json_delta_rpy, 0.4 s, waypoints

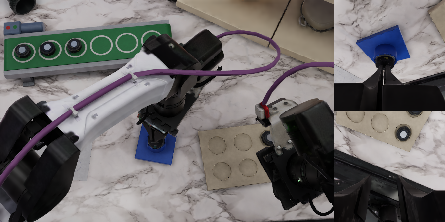R 172 -196 117, 28 17 -95, 52 -86 0, 43. L 276 33 54, 0 0 -100, -53 -85 0, 0. Camera 23 18 853, 35 0 -94, 3 -100 1

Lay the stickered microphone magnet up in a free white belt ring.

{"right": {"position": {"x": 1.8, "y": 5.0, "z": -0.6}, "rotation": {"roll": 0.2, "pitch": 0.0, "yaw": -0.1}, "grip": 0.51}, "left": {"position": {"x": -5.5, "y": 42.8, "z": 33.8}, "rotation": {"roll": -3.3, "pitch": -3.4, "yaw": -4.0}}}
